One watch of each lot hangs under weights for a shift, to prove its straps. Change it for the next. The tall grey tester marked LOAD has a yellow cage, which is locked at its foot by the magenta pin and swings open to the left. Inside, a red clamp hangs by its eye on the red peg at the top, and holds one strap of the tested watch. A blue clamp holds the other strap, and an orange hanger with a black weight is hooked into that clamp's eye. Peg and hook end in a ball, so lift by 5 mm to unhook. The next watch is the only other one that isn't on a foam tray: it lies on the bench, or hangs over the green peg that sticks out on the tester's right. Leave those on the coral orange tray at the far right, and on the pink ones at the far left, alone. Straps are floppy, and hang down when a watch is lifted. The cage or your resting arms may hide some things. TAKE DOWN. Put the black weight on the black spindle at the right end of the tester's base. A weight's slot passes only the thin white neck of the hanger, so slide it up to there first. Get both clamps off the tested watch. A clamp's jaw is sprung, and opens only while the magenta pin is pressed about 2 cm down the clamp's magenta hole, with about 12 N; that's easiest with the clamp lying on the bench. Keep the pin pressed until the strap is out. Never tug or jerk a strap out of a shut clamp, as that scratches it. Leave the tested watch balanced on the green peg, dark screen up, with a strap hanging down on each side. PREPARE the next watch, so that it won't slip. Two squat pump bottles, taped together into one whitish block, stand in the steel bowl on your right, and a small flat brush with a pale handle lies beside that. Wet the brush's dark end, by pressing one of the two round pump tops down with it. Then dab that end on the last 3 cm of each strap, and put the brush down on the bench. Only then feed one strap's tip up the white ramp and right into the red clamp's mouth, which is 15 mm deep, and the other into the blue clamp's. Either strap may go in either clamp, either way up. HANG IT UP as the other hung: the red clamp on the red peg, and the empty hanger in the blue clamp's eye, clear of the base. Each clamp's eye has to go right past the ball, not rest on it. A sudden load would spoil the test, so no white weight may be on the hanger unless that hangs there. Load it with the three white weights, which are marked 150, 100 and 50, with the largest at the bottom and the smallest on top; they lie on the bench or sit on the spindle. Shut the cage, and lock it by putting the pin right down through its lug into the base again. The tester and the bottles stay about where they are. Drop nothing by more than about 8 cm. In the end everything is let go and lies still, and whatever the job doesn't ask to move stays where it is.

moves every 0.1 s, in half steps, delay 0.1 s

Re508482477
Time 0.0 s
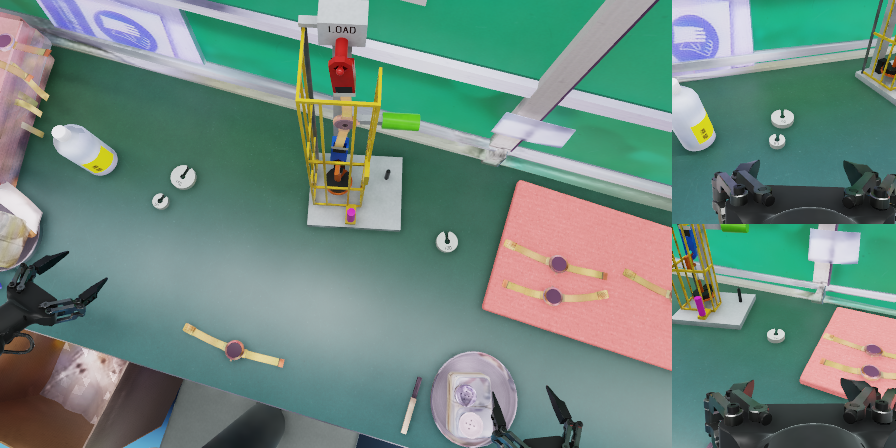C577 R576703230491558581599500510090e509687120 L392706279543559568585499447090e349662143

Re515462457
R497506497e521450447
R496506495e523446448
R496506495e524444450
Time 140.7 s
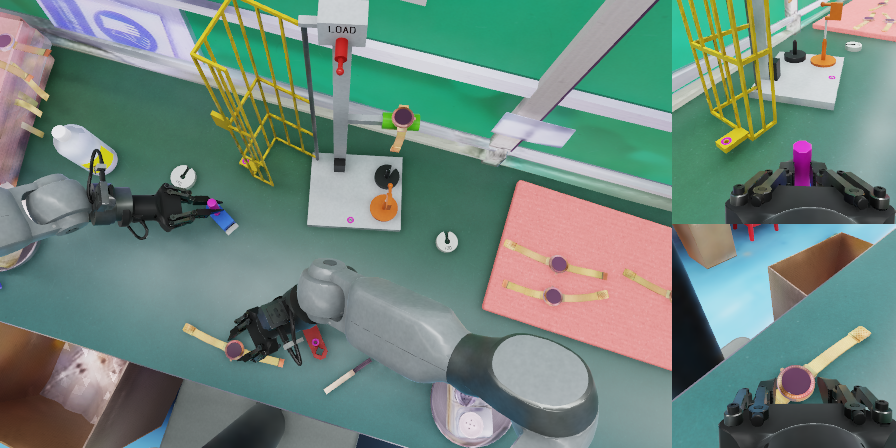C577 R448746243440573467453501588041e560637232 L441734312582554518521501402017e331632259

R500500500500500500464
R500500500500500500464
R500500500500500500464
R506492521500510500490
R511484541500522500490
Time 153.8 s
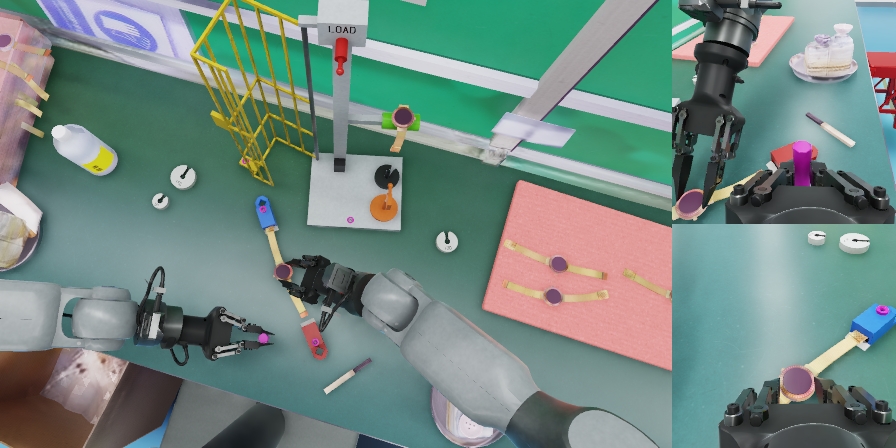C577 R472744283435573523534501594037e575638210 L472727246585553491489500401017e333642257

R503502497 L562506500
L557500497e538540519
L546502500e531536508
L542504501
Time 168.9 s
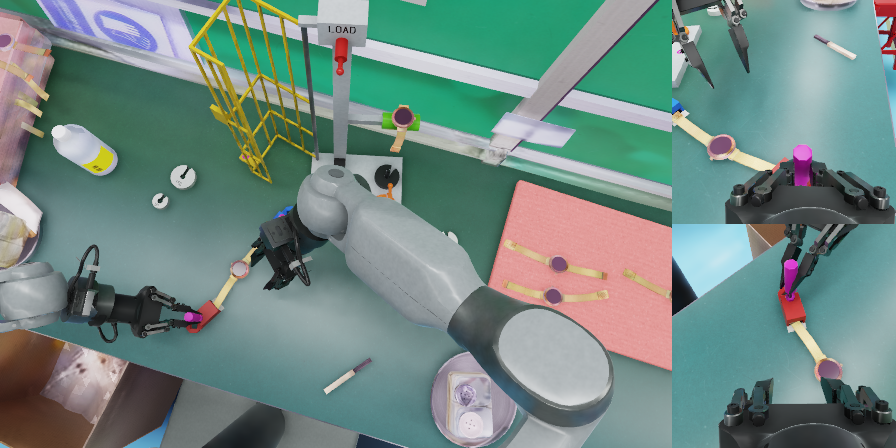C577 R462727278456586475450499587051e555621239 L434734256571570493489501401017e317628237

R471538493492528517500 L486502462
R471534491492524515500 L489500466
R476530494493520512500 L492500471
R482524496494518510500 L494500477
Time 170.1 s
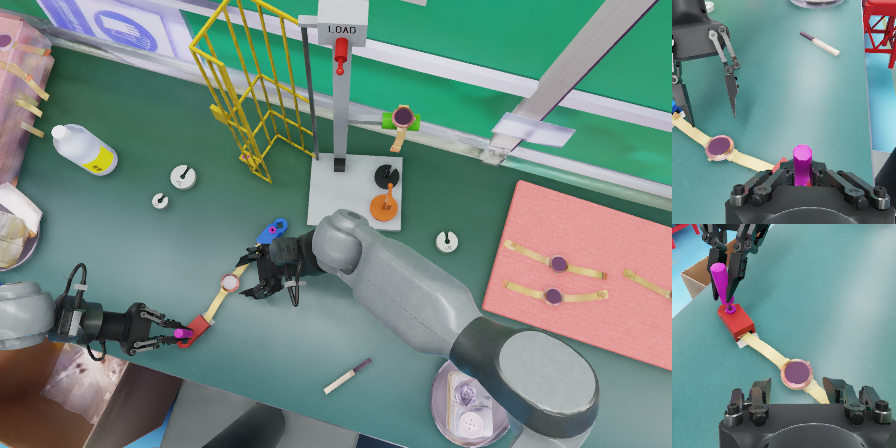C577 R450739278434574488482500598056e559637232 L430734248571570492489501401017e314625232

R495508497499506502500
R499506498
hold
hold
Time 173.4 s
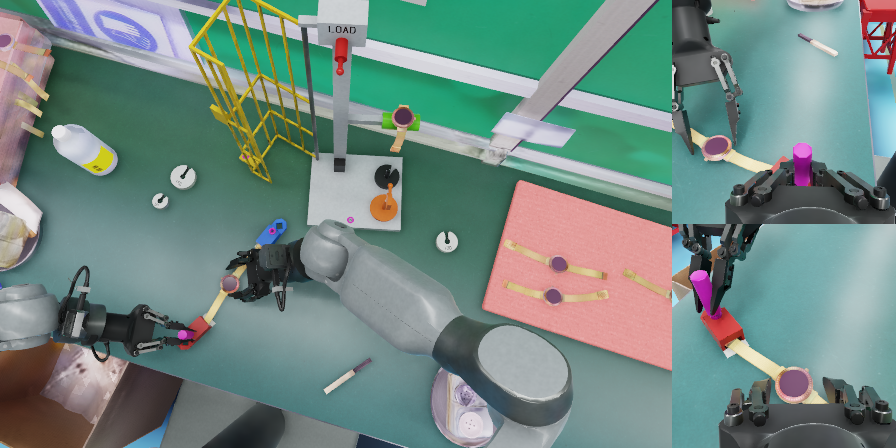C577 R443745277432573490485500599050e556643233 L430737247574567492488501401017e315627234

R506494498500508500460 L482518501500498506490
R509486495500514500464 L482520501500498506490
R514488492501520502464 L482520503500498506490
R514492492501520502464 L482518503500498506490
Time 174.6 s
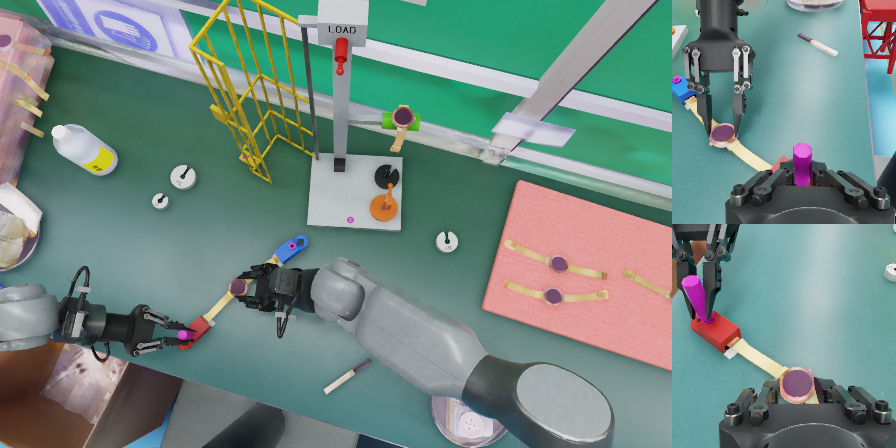C577 R448745275431572507510500599037e565643222 L430737247574567492488501401017e315627234

R501496502 L482518503500498506490
R501496502 L482520503500498506490
R501496502 L482520501500498506490
L482518501500498506490
L482518503500498506490
L482520503500498506490
L482518501500498506490
R499500496 L482518501500498506490
R497500490 L482520503500498506490
R495500489 L482520503500498506490
R493500489 L482518501500498506490
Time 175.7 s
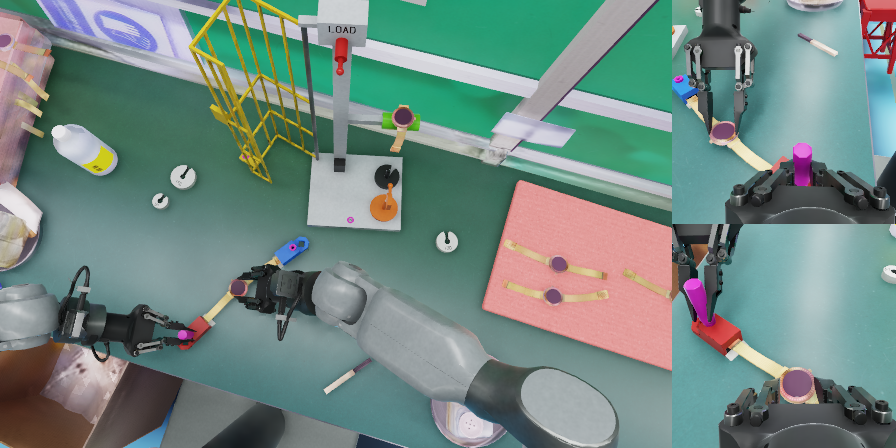C577 R448744274431572508511499599037e566644221 L430737247574567492488501401017e315627234

R494502491 L482518501500498506490
R493502489 L482520503500498506490
R495502491 L482520503500498506490
R496502493 L482518503500498506490
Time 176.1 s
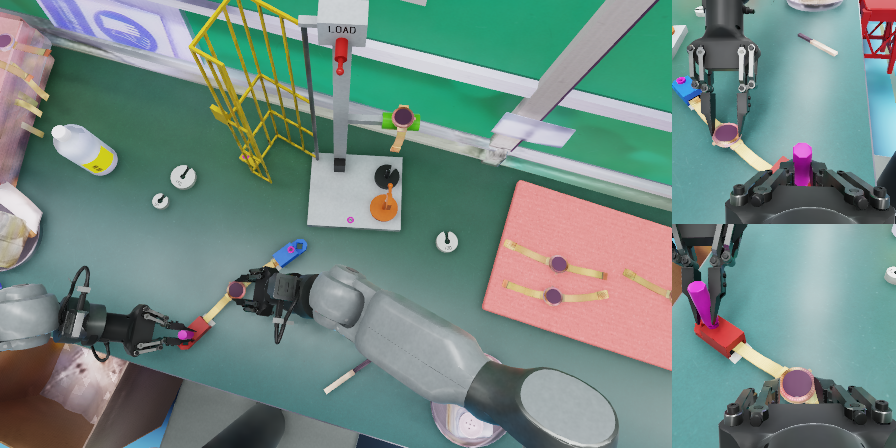C577 R447744273431572509512499599037e566644221 L430737247574567492488501401017e315627234

R496502495 L482518503500498506490
R496502495 L482520501500498506490
R496502495 L482520501500498506490
R496502495 L482518503500498506490
R497500497 L482518503500498506490
R497500497 L482520501500498506490
R499500496 L482518501500498506490
R499500496 L482518503500498506490
R497500497 L482520503498498507490
L482518503498498507490
R500500500 L482518503500498506490
L482520503500498506490
L482518501500498506490
L482518501500498506490
L482518503500498506490
L484510502500498506490
L486504502500498506490
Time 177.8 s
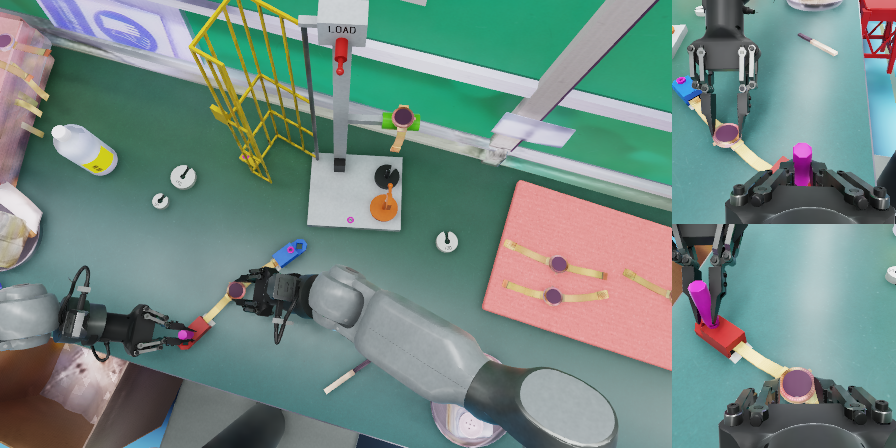C577 R447744273431572508511499599037e566644221 L430737247573568492488501401017e315627234

L486504504
L488502503
L490502503
L490500503
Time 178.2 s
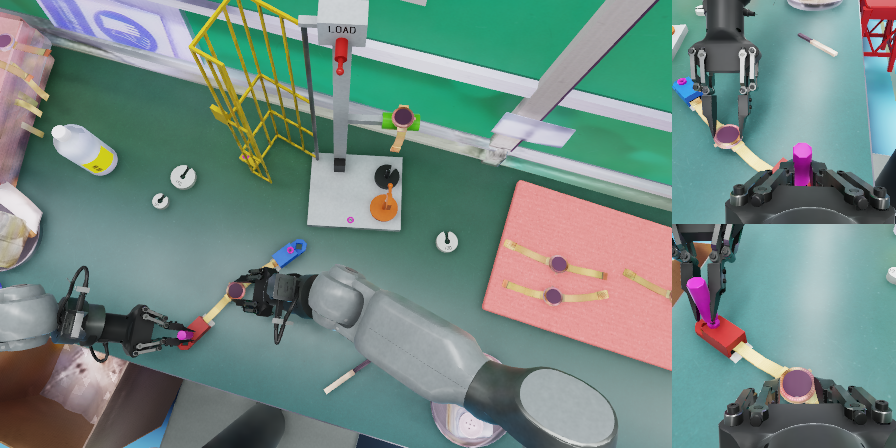C577 R447744273431572508511499599037e566644221 L430736247573568492488501401017e315626233

L490502503
R501504502 L492500502
R502506501 L496498501
R502508501 L499494502
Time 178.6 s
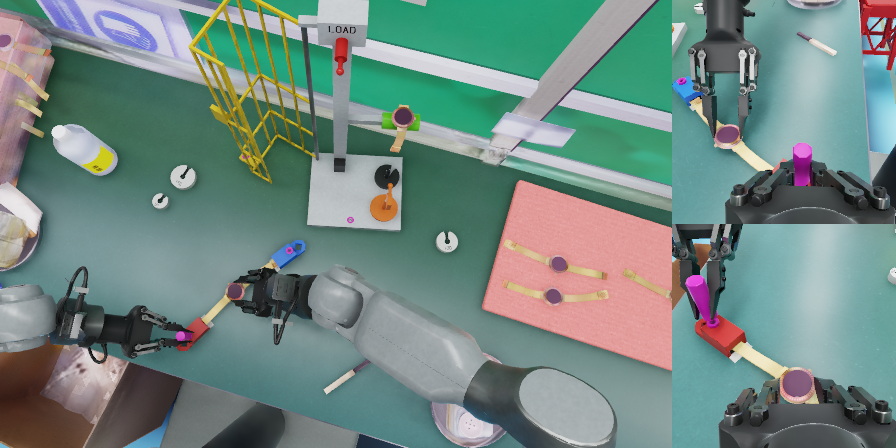C577 R446744273431572508511499599037e566644221 L430735247572569492488501401017e315625233

R503508503 L499496504
R504504505 L498498507
R506502507 L498498509
R506502507 L500498508
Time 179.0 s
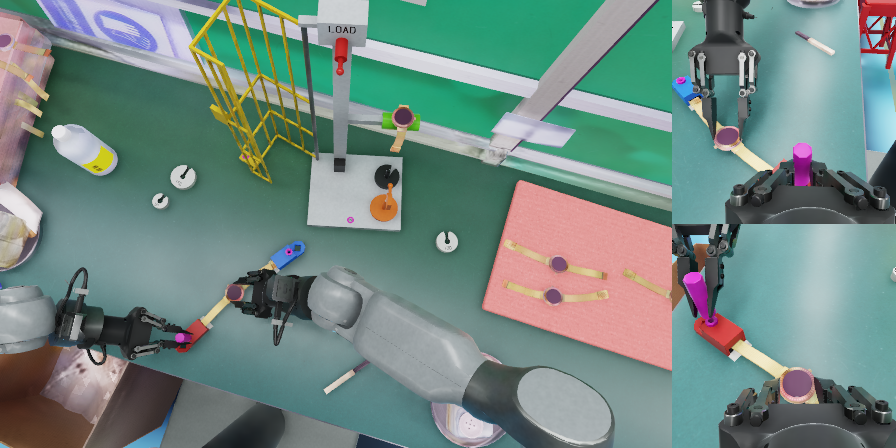C577 R446745272431572507511500599037e566644222 L430735246571570492488500401017e314625232

R506502507 L500498508
R505502505 L498500509
R504502505 L498500507
R503502503 L499500504
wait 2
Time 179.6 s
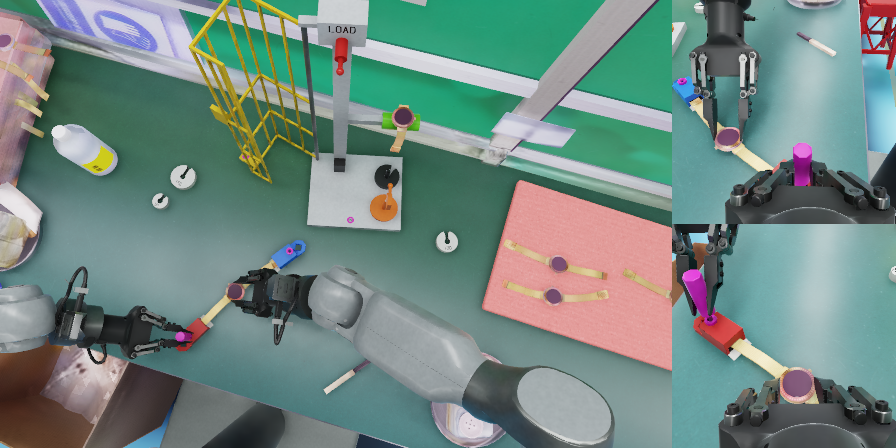C577 R446745273431572508511499599037e566644222 L430735246571570492489500401017e314625232

hold
R501500502500500500518
R500500500500500500518
R500500500500500500515
R498498499500500500505
hold
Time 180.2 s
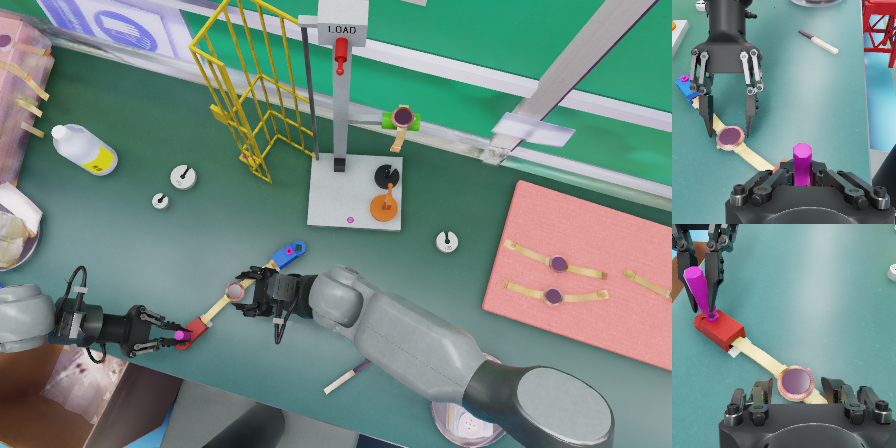C577 R447745273431572508511499599053e566644221 L429735247571570493489500401017e314625232

R498498499
hold
R508478498
R518458497
R516446500501494498500 L501488498
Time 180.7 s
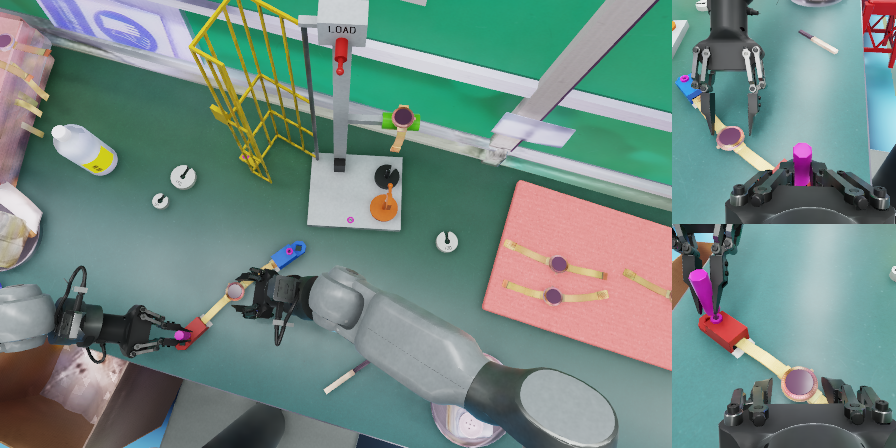C577 R447743272431572508511500599053e566643221 L429735247571570493489500401017e314625232

R511446501500486494500 L501476498
R494454502501476489500 L500468500
R483464505503468487500 L501468502
R481476505502474491500 L501480502
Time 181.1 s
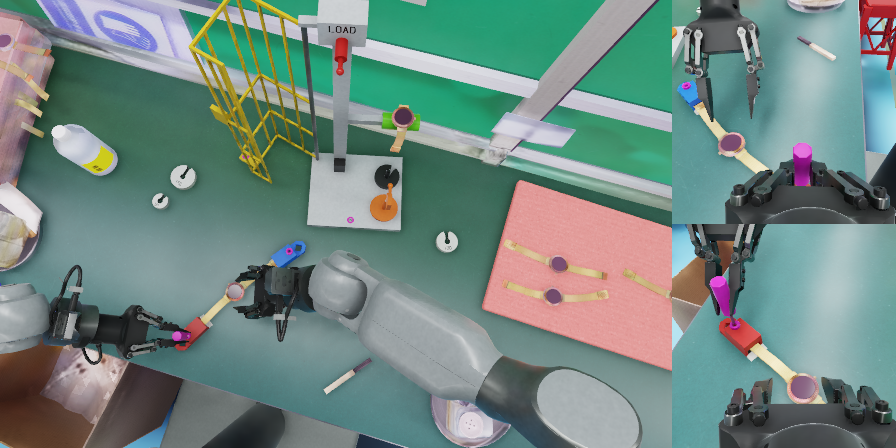C577 R449735270434575500501501600053e568637222 L429731247571570492489500401017e313623230

R487486506502484493500 L500494500
R492494500500488494500
R490494501500488494500
R490494503500488494500
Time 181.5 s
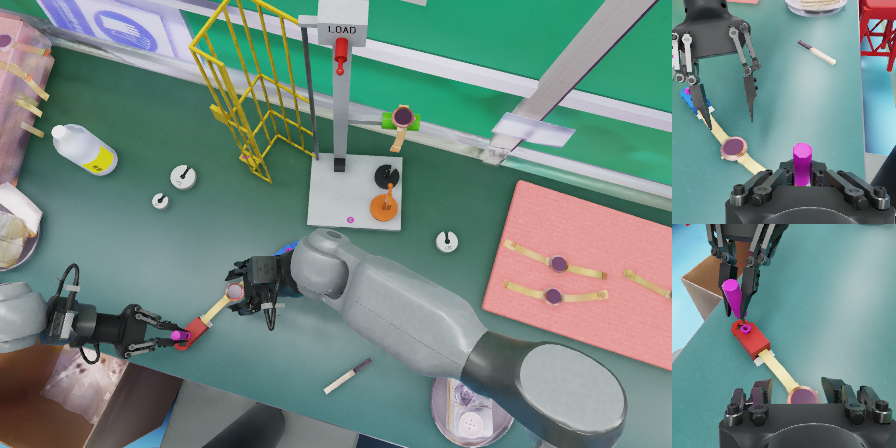C577 R446731270439579491486501599053e562632230 L430729247571570492489501401017e313622229

R492494500501490496500
R496496501501494498500
hold
hold
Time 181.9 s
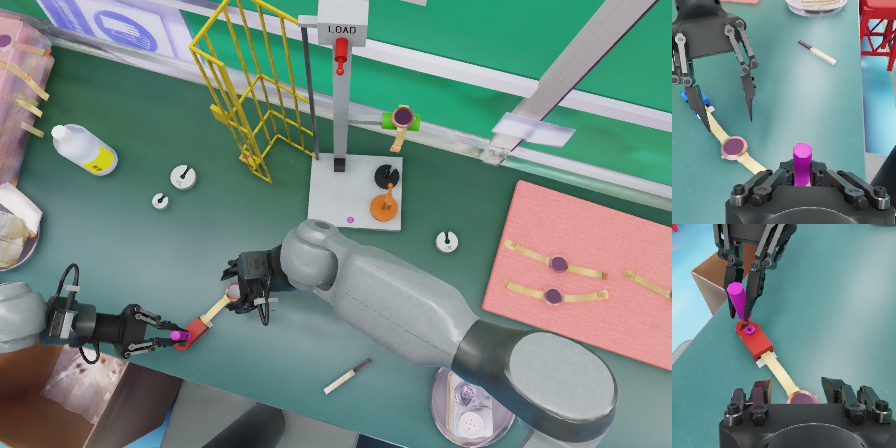C577 R445730270442580488480501598053e560631234 L430729247571570493489501401017e313622228

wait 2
R492502492501490496500 L472494512
R483504484502480493500 L446490521
R479502485505480495500 L444494530
R479504485505480495500 L461494546501496502490
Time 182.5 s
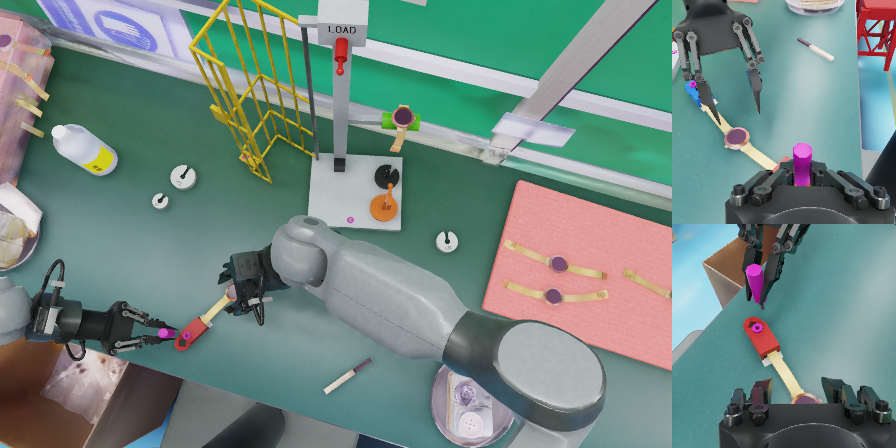C577 R443731268446582484472500596053e557630237 L423728248571570492489500401017e312619225

R480504481504478493500 L470492564500494500490
R479502483504480493500 L473494568504494499490
R479502483502480493500 L489498567502494501490
R481504482502480493500 L505500573500492500490
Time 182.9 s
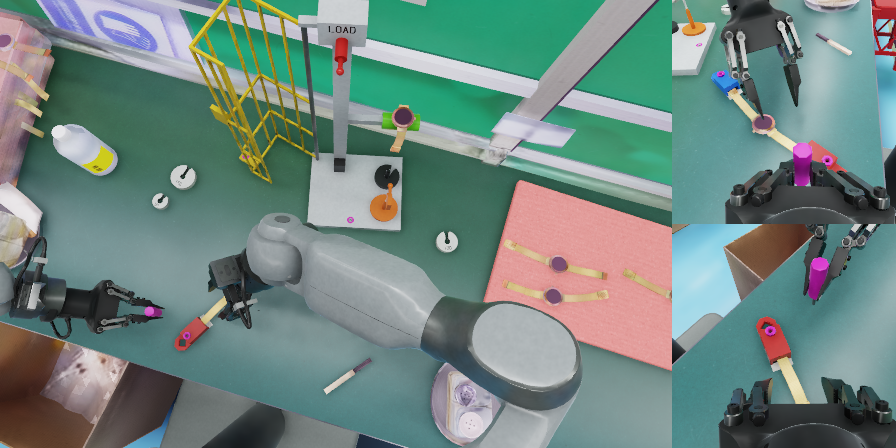C577 R440731265452585479459500591053e551628242 L417727259571570494492500400017e311618224

R479504483505480495500 L516498581502492499490
R487502489503486497500 L505500550502494501490
R489502489503486495500 L507498550502494499490
R486504487502482493500 L511500563500492500490
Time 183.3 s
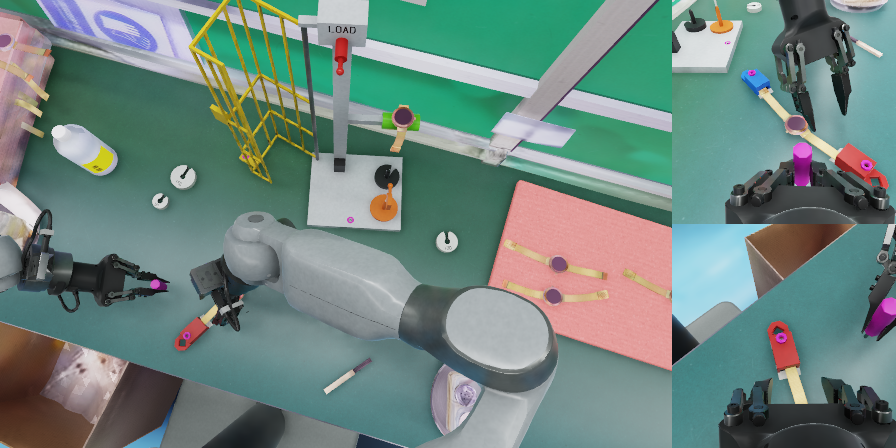C577 R437732262458587475448499585053e545626246 L419726271572570498497500400017e313622229

R478502481503480495500 L515498579502492499490
R485502490503488497500 L510498551
R489502489503486495500 L507500550502496499490
R486502485502482493500e471508514 L511500563500494500490
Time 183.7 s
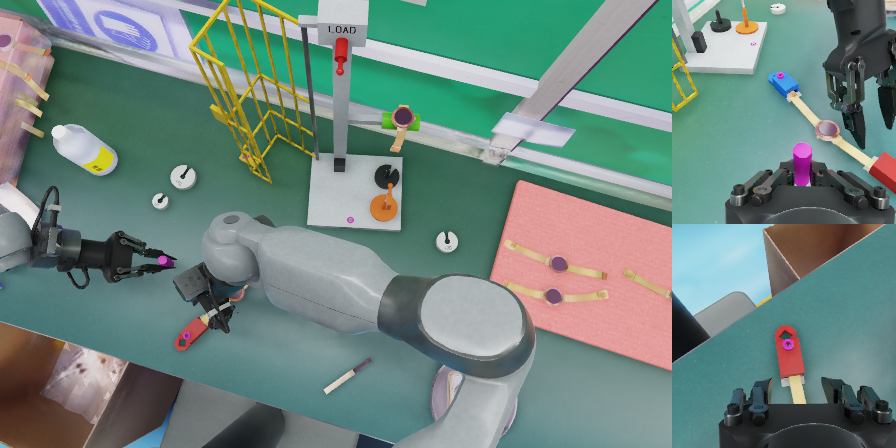C577 R434733259464589473439500579053e539625250 L422727282572570501501500400017e315625234

R478502481504480493500e465512516 L513498579502492499490e516532529
R480500487501488498500 L506498552502494501490e509524512
R488498493 L507500548500494500490
L512502561500492500490
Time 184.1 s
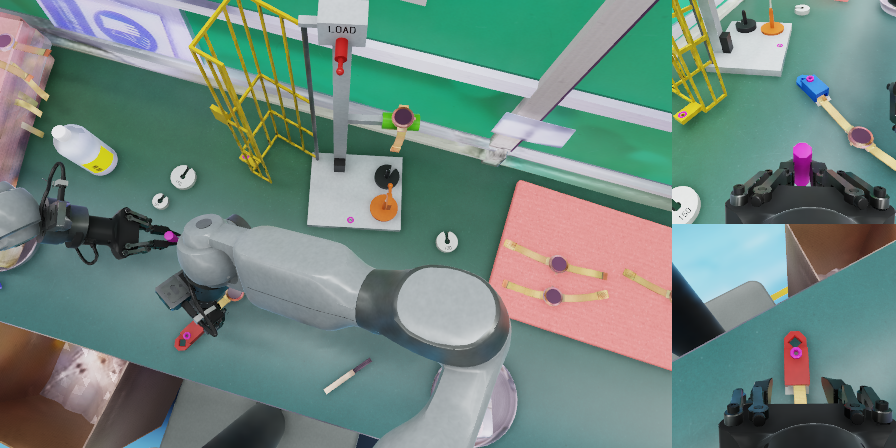C577 R432733256471591471431501572053e534626252 L424726294572570504506500400017e318629239

Re509518494 L515500577500490500490
Re509522494 L508496552
L508496552502494499490
L511498563500494500490
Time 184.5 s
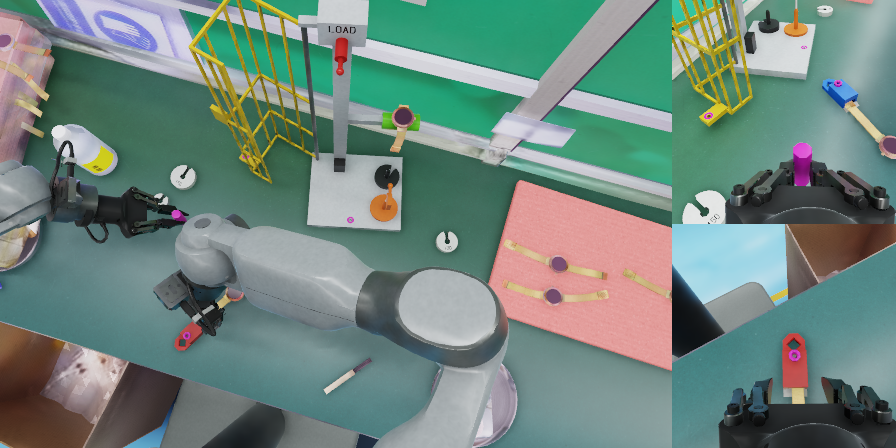C577 R431733256471591471431501572053e534628252 L426727305571570508511500401017e321633244

L515496579502492499490
L506496554502494499490
Re511520493 L505498550500494500490e517524516
Re510522491 L511500563500492500490e525530522
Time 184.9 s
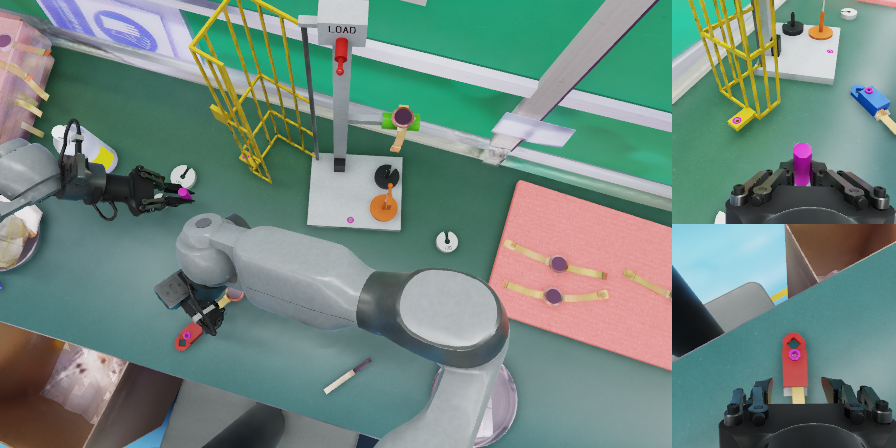C577 R431733256471591471431501572053e535629251 L428726316571570511515500401017e325636249

L515500571502492499490
L507502548
L505498542500494500490
L505496542
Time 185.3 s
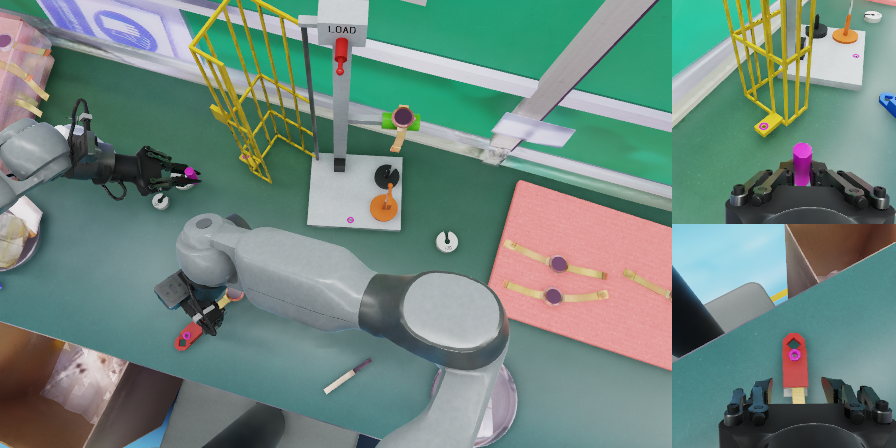C577 R431733256471591471431501572053e535631251 L430727327570570513519500402017e330640254

Re509518494 L506496538502496499490
Re508520492 L505498534
L505498528500496500490
L504496522
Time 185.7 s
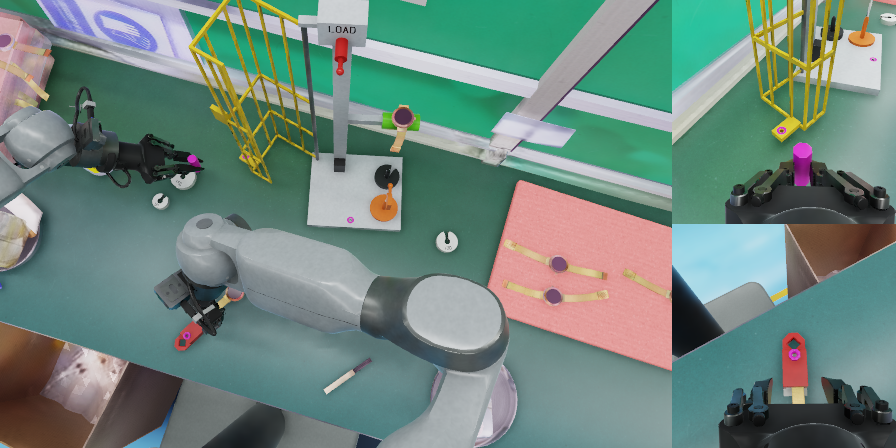C577 R431733256471591471431501572053e536633250 L431727332570570515521500402017e332642256

L503496518
L504498515
L504498515
Re507516494 L504496515502498499490
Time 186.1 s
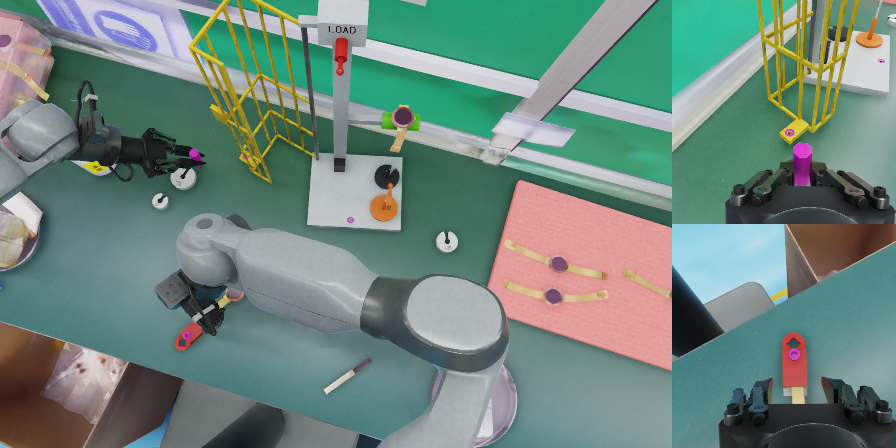C577 R431733256471591471431501572053e536634250 L432727336570570516522500403017e334642258

Re506518492 L504496515
L503496512
L502498508
L502498506e501510498
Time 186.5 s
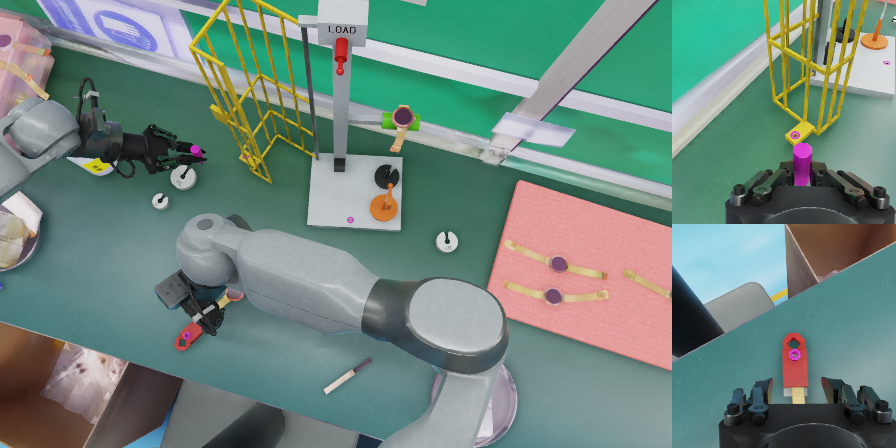C577 R431733256471591471431501572053e536635249 L432727338570570517523500403017e335643259

L503496503
hold
hold
hold
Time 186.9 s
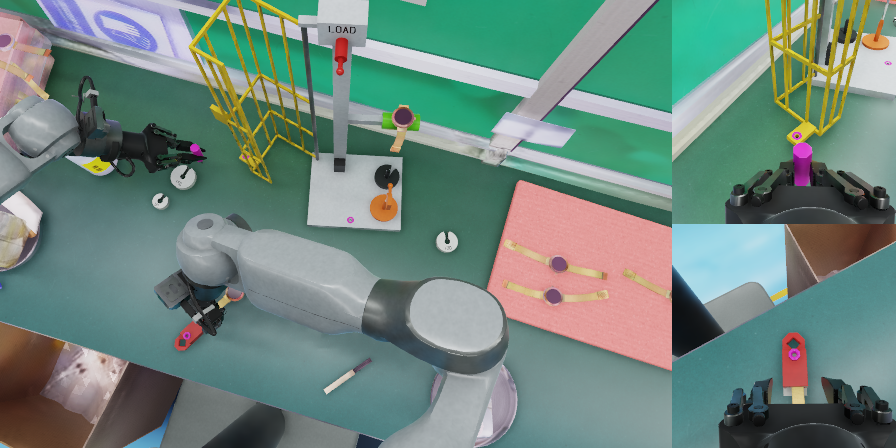C577 R431733256471591471431501572053e536636249 L432726338570570517523500403017e335644259

hold
hold
hold
hold
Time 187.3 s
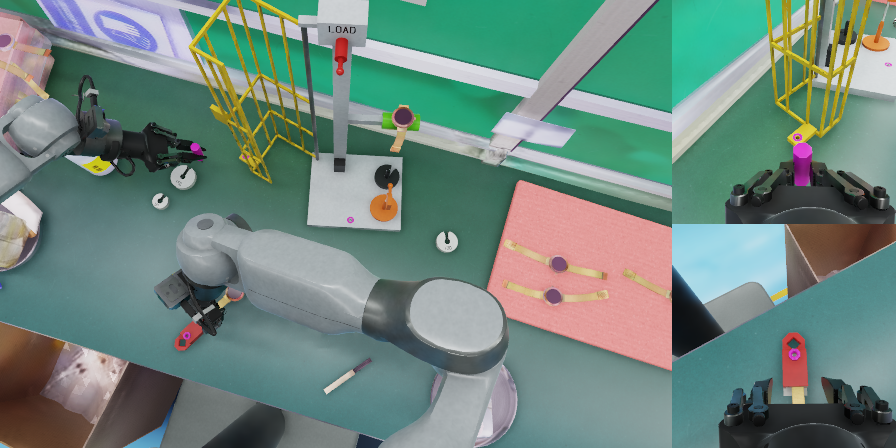C577 R431733256471591471431501572053e536636249 L432726338570569517523501403017e335644259

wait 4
R492520492
R486534485
R484538478
R486530481
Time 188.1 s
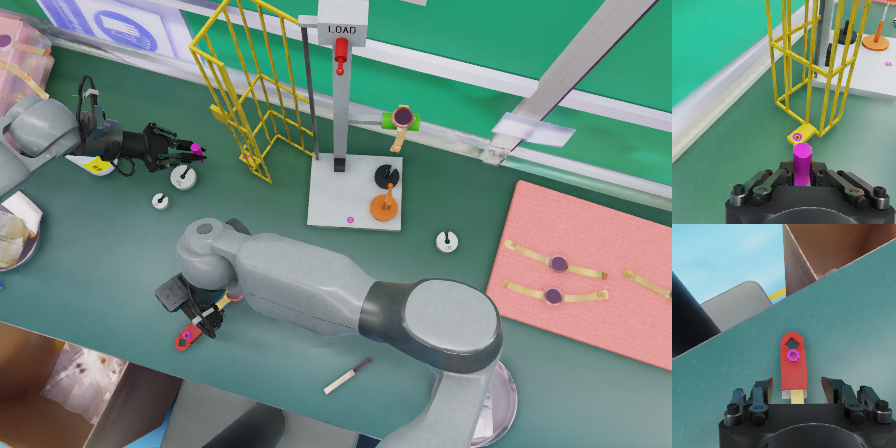C577 R430737255471591471431501573053e535638249 L432726338570570517523500403017e335644259

R488524487
R491520490e494526493
R493518489e498528492
R491514490
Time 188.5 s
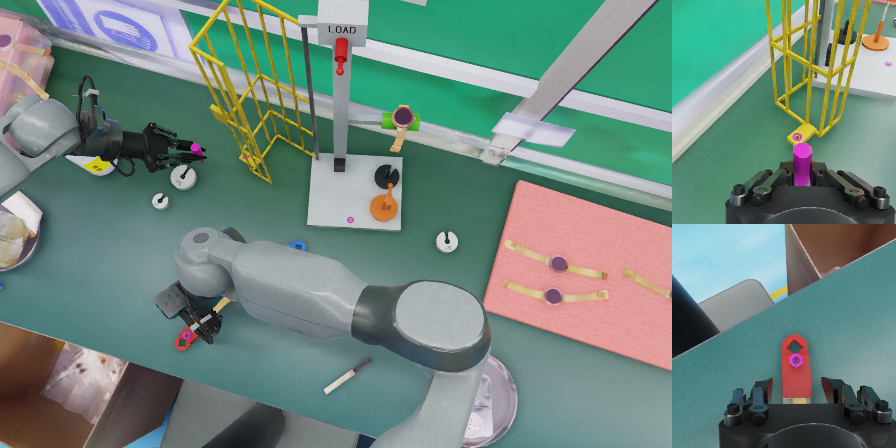C577 R428742253471591471431501572053e534642249 L432726338570570517523500403017e335644259

R494510493
R495510497
R493510496
R494512493
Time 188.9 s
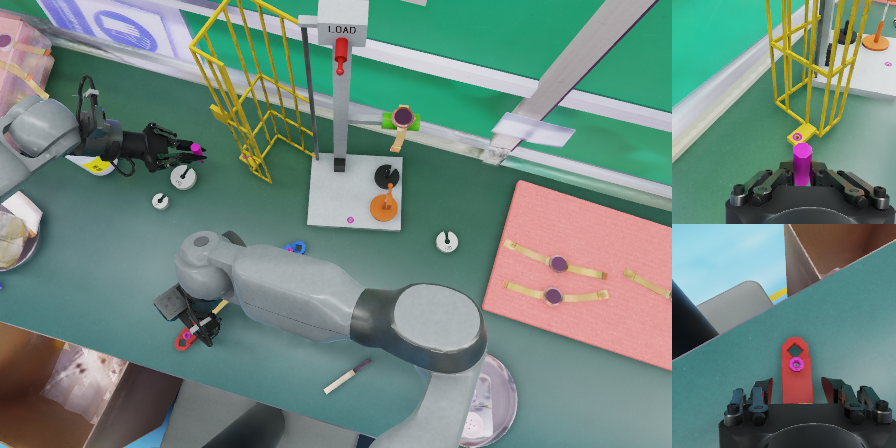C577 R427744252471591471431501573053e533645248 L432726338570570517523500403017e335644259

R496508493e500518494
R497504497e502516493
R495500497
hold
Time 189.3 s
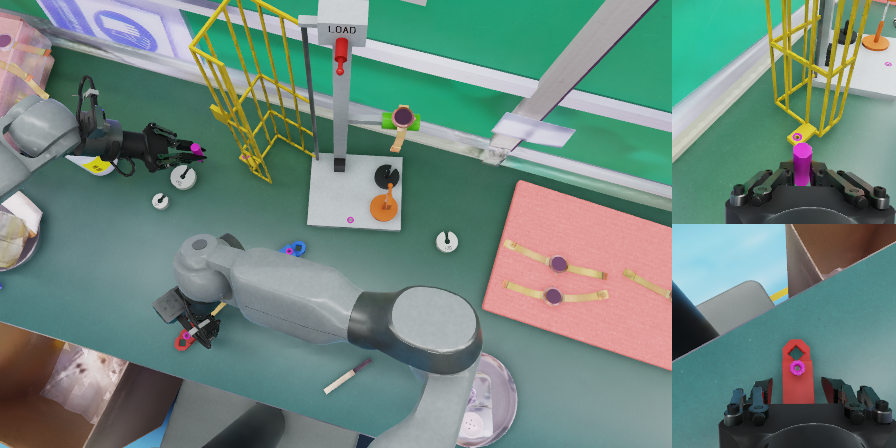C577 R427745252471591471431501572053e533647247 L432726338570570517523500403017e335644259

hold
hold
R500500500500500500460
R500500500500500500460
R500500500500500500460
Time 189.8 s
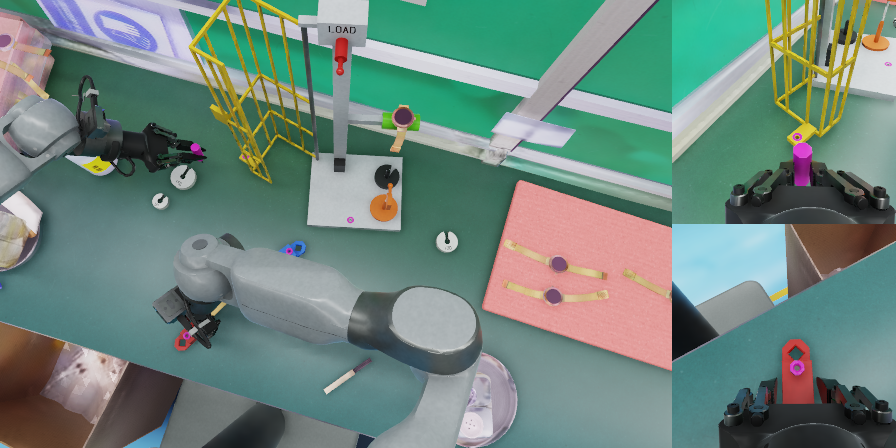C577 R427745252471591471431501572036e533647247 L432726338570570517523500403017e335644259

R500500500500500500471
R500500500500500500471
R500500500500500500471
R501466502497502505490
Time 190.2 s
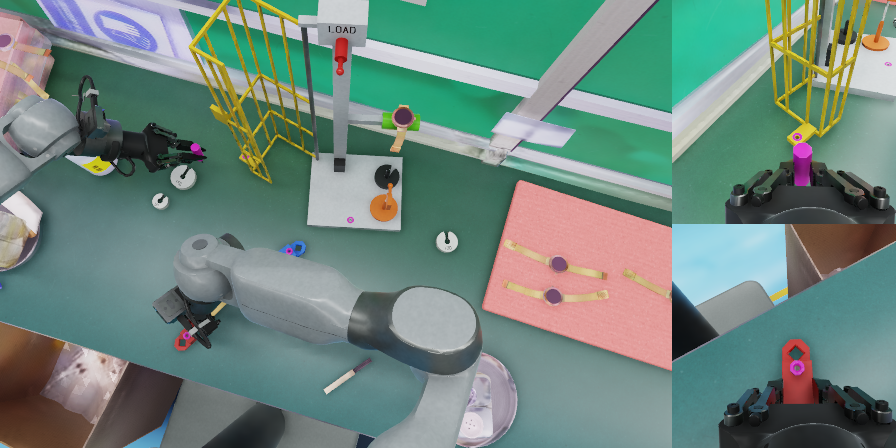C577 R427745252471591471431501572030e533647247 L432726338570570517523500403017e335644259

R499430504494504510490
R501406512486510518490
R502402516480514526490
R506406523479516529490
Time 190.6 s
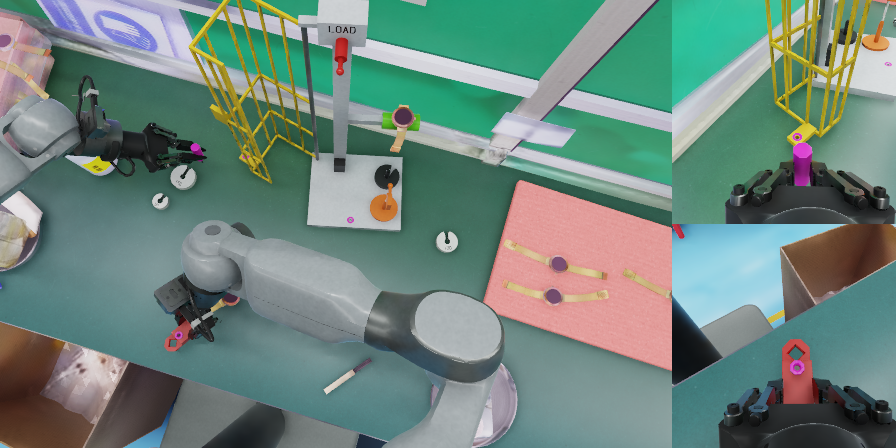C577 R426734251464587466433501574030e538645246 L432726338570570517523500403017e335644259

R506406523478516527490
R508406523478518527490
R508404523481518528490
R511402524483520529490e550488464
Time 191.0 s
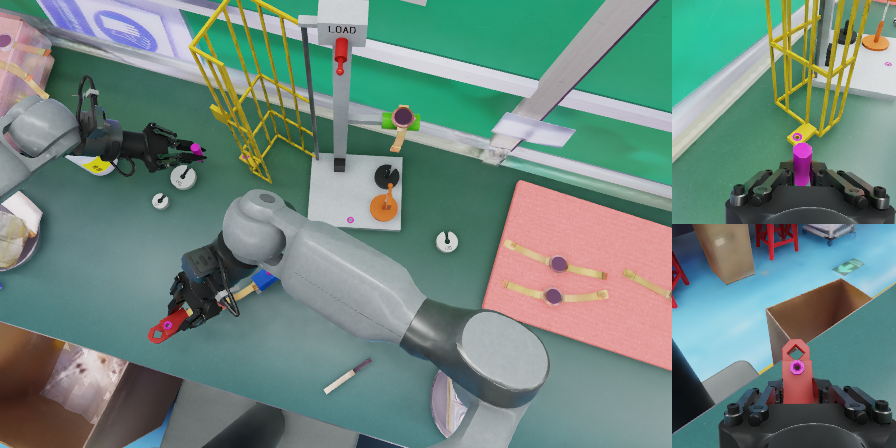C577 R427712255441569458443501582030e549645238 L432726338570570517523500403017e335644259

R513398524483522529490e552484461
R517400524486522526490
R515398525487524528490
R518402526489526528490
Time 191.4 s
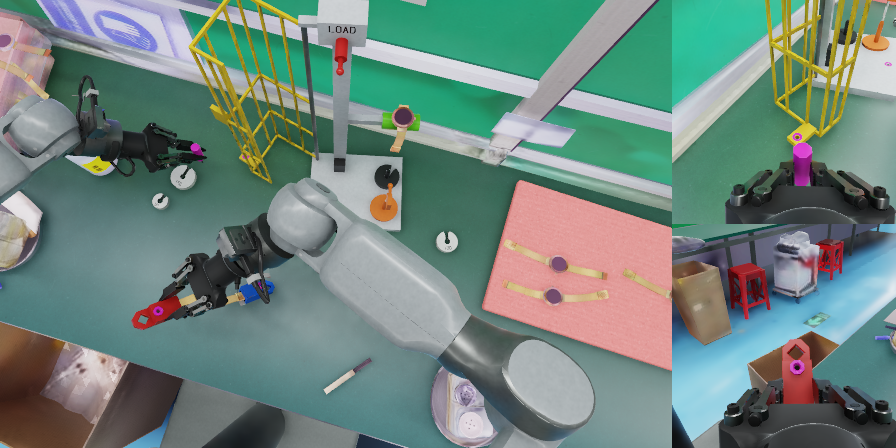C577 R429694259425552460454501589030e557643232 L432726338570570517523500403017e335644259

R522408527490526525490
R530426535496530522490
R534444541499534519490
R540458541500536516490
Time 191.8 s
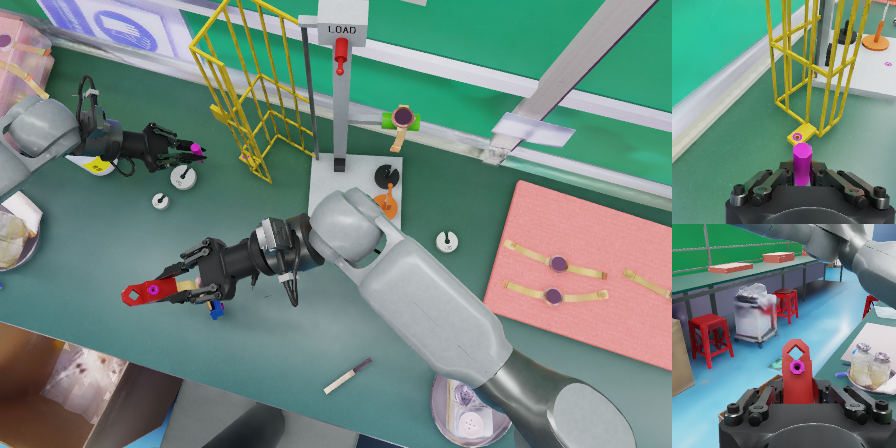C577 R432675266410535474472500596030e566644221 L432726338570570517523500403017e335644259

R541462543502536514490
R543464542502536514490
R542462540502536514490
R540464541502536514490
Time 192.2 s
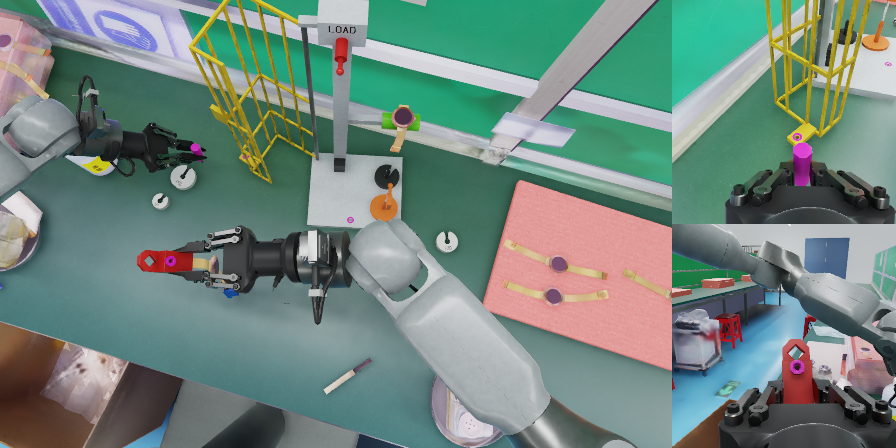C577 R440668275403525499498498600030e574644206 L432726338570570517523500403017e335644259

R540462541502536514490
R540464539502534514490
R540464539502534514490
R540464539502536516490
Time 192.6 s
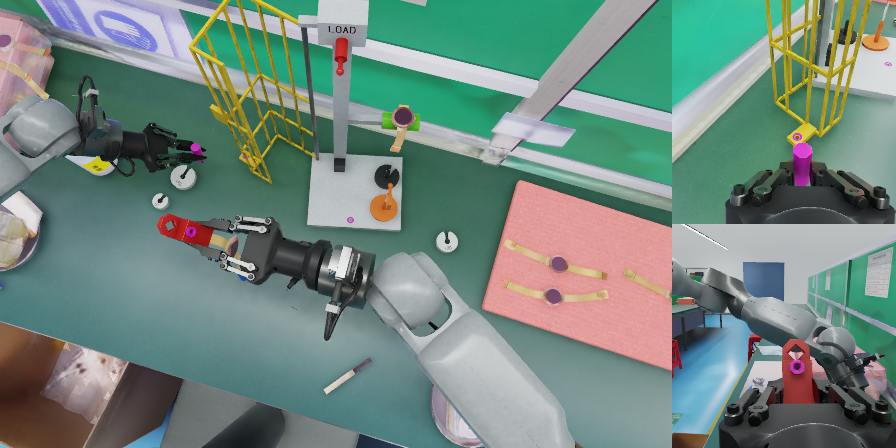C577 R449660286405514528528498596030e579643193 L432726338570570517523500403017e335644259

R539464537504536515490
R539468531506534513490e512484461
R540468526507534511490e509484464
R543472519507534511490
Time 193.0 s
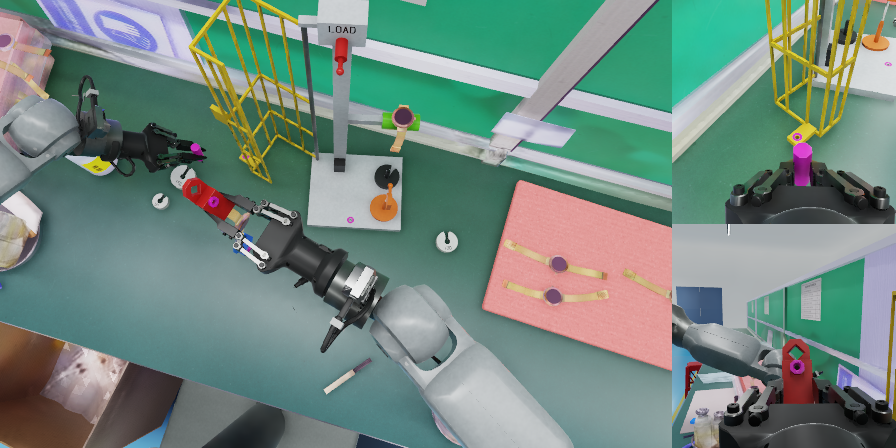C577 R458653295415503553553499585030e581642184 L432726338570570517523500403017e335644259

R542472516509534510490
R542478511513534509490
R544476509515532508490
R545484504512532507490
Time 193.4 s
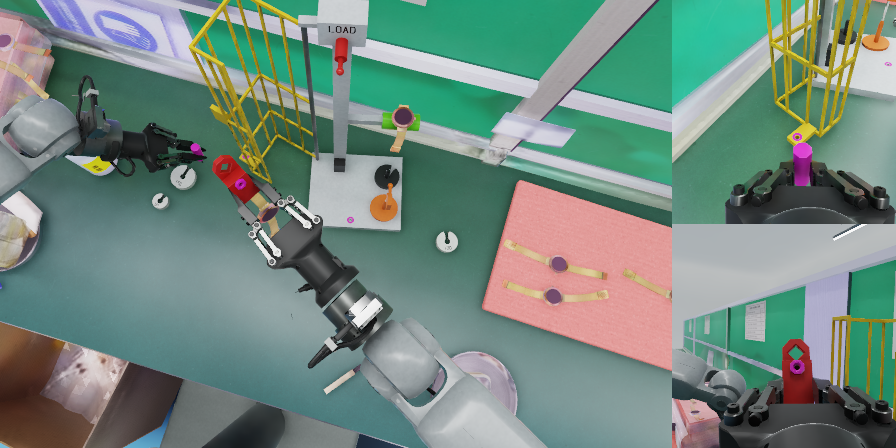C577 R467648300430494571572496570030e582641179 L432726338570570517523500403017e335644259

R544484502514532506490
R542484501514532506490
R542486501513532509490
R539484500515532508490
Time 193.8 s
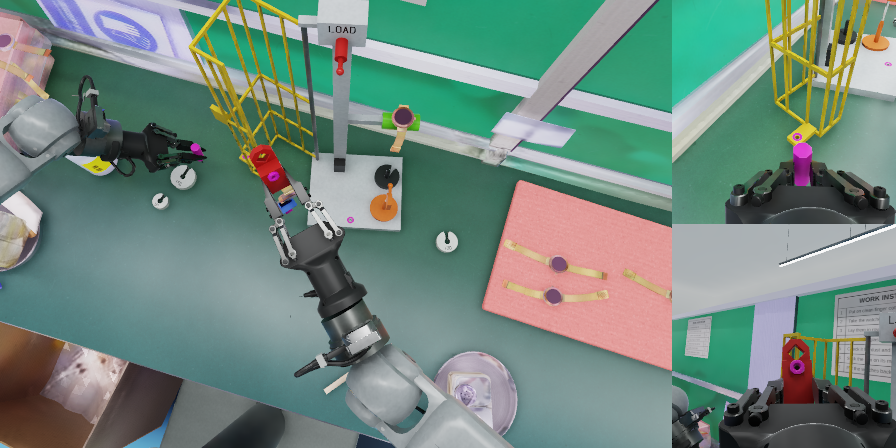C577 R479645302451484586587492548030e582643176 L432726338570570517523500403017e335644259

R538484502515532508490
R536484503515530508490
R536484503515530508490
R539486508515532508490
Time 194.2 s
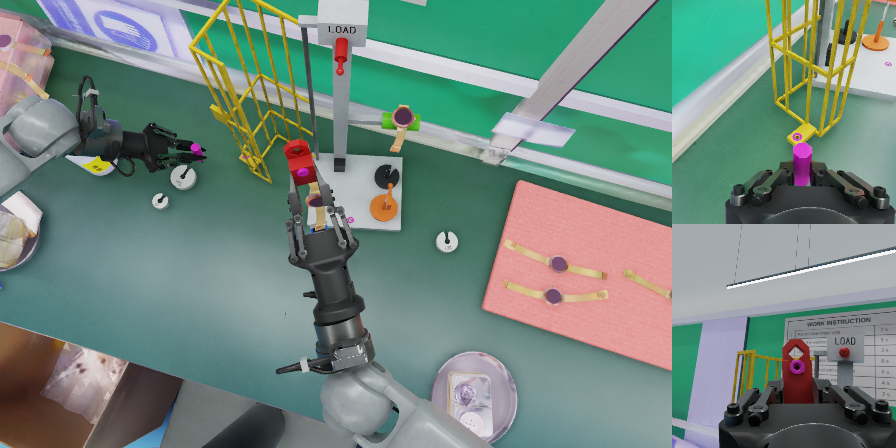C577 R489641302475471592597492524030e579650178 L432726338570570517523500403017e335644259

R541484512515532508490
R531484529512524507490
R519488540509516504490
R517488539507512502490
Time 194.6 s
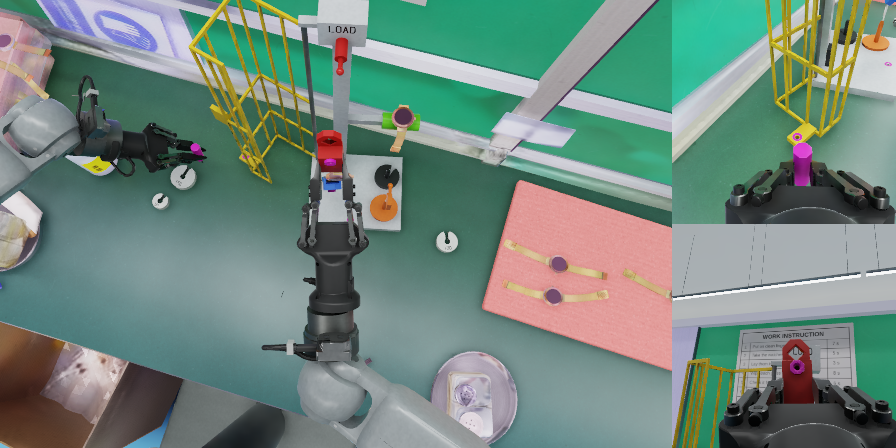C577 R499639306498462592600495500030e573661185 L432726338570570517523500403017e335644259

R508488523505506503490
R501490520
R498494523
R500492523
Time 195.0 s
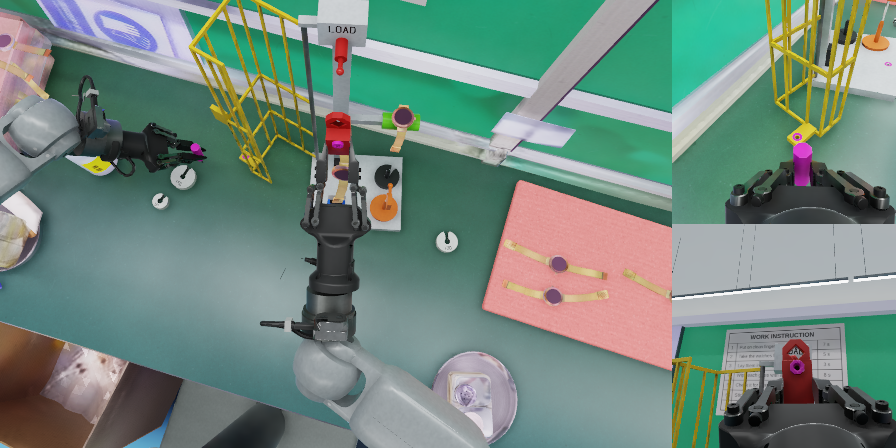C577 R501638312503460592600496495030e571664189 L432726338570570517523500403017e335644259

R498490517
R497490513
R497492513
R499492513
